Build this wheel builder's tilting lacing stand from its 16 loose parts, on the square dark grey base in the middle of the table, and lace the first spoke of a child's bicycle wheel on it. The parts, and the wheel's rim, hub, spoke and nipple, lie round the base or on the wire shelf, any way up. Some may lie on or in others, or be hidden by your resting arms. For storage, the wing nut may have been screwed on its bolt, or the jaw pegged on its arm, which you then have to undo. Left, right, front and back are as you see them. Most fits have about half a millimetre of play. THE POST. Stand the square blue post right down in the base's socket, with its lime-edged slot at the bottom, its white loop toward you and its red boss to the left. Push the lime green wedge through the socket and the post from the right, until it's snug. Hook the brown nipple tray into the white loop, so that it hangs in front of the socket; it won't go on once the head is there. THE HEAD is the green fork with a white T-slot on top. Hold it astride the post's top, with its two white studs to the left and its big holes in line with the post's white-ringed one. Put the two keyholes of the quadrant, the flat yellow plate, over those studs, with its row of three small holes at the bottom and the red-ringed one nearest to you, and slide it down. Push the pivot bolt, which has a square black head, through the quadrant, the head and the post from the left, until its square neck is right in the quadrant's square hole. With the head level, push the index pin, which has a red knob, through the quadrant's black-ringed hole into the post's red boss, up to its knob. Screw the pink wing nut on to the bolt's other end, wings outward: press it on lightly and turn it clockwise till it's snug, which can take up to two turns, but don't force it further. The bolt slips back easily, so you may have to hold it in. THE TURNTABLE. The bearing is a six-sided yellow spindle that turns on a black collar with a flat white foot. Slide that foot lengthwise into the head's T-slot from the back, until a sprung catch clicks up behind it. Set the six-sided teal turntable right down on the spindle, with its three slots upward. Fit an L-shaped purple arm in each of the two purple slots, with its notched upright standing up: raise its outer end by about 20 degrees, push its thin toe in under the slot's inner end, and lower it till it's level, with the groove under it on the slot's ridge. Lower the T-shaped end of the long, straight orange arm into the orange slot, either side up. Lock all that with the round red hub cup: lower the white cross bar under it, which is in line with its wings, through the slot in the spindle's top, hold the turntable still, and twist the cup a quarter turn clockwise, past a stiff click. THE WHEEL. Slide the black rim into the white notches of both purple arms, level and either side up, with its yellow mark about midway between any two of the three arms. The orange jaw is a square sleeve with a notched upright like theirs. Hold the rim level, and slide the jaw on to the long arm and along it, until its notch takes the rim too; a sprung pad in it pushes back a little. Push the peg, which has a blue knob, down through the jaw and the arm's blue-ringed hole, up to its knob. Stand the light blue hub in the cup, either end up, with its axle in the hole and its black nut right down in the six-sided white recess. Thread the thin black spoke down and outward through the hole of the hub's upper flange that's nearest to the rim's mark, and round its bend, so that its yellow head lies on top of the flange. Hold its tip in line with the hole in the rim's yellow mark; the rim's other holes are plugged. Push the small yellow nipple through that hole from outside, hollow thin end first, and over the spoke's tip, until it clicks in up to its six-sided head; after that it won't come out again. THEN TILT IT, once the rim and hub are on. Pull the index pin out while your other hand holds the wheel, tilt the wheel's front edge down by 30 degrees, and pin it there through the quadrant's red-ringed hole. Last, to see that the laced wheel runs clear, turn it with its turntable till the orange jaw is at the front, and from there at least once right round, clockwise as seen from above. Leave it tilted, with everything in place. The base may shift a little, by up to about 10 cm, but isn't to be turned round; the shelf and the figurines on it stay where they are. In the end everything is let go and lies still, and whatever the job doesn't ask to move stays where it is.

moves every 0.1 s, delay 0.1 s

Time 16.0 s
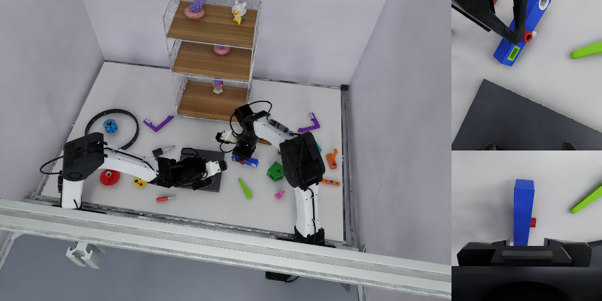C557 R513788430478597508467500406045 L490783412557565550529541414044

R492498505501497502500
R494496505501498502500
R494496505501498502500 L499502499
R495496505501498502500 L499502499
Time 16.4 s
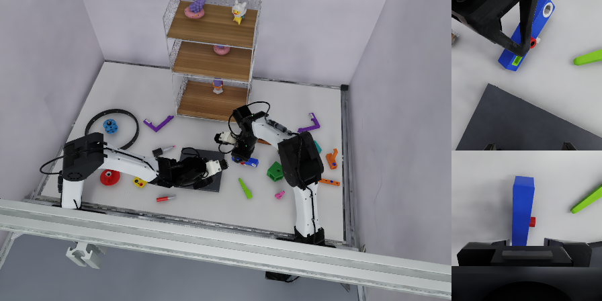C557 R512789430478597508468500405045 L491782413557564552530542415044

R495496505501498502500 L499502499
R495497504 L499502499
R497498502 L499502499
L499502499
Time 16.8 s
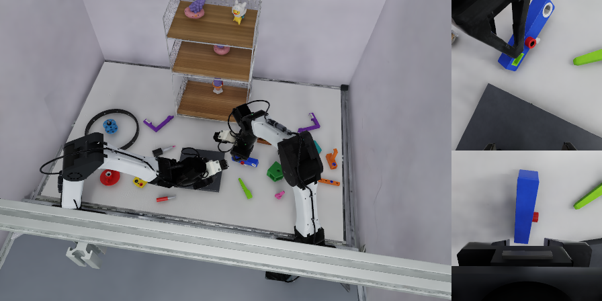C557 R511789432476597508469501405045 L491782413557564552530542415044

L499502500
hold
hold
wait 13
R503505500497505494500
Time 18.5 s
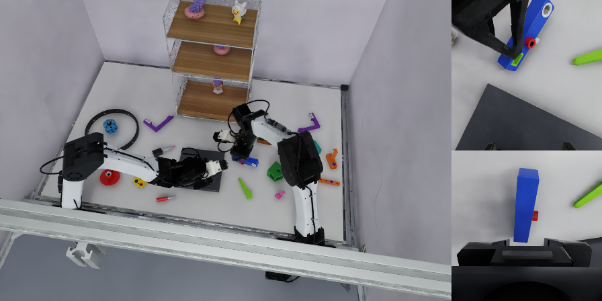C557 R511788431476597508470500405045 L491782412557564552530542415044

R505509501494509487500
R505511502494511484500
R506512500494511482500
R508513499495509485500
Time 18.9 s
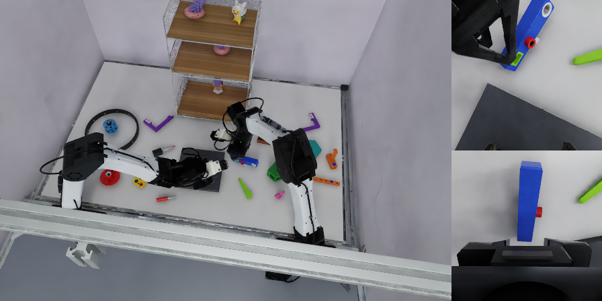C557 R509790433483598506466499406045 L491782412557564552530542415044

R508512501497508489500
R508510502498506492500
R507510500499505494500
R506508500500503496500
